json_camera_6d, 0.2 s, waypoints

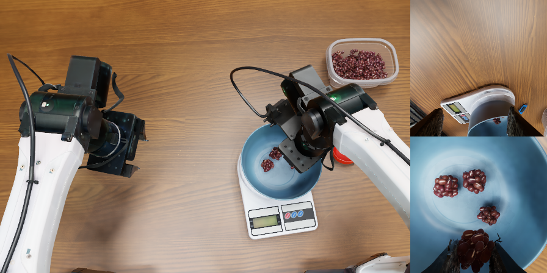R 184 39 812, -3 32 95, 77 -60 23, 19. L -126 29 735, 30 22 93, 21 -96 17, 48. Camera 912, -1 -33 -95
{"right": {"position": [0.184, 0.039, 0.812], "rotation": [-0.642, -0.733, 0.226, 0.766, -0.602, 0.225], "gripper": 0.019}, "left": {"position": [-0.126, 0.029, 0.735], "rotation": [-0.931, -0.144, 0.336, 0.209, -0.964, 0.166], "gripper": 0.048}}

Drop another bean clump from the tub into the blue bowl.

{"right": {"position": [0.179, 0.072, 0.843], "rotation": [-0.632, -0.729, 0.263, 0.775, -0.596, 0.210], "gripper": 0.006}, "left": {"position": [-0.126, 0.028, 0.735], "rotation": [-0.934, -0.132, 0.331, 0.195, -0.967, 0.164], "gripper": 0.048}}
